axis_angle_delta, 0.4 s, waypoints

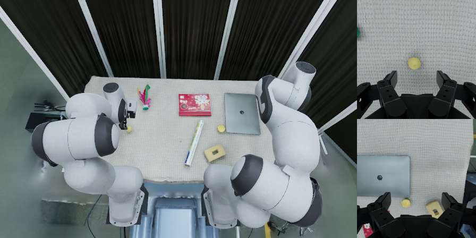R 335 -459 309, 0 1 -100, -100 3 0, 85. L 377 282 119, 0 0 -100, -100 0 0, 66. Camera -199 -20 1205, 49 0 -87, 2 -100 1

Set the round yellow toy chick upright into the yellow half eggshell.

right position: 0.2 -2.9 0.0; rotation: -0.46 0.49 0.74 0.3
left position: 0.5 0.3 -2.7; rotation: -0.47 -0.86 0.21 0.1; gripper: 6.0
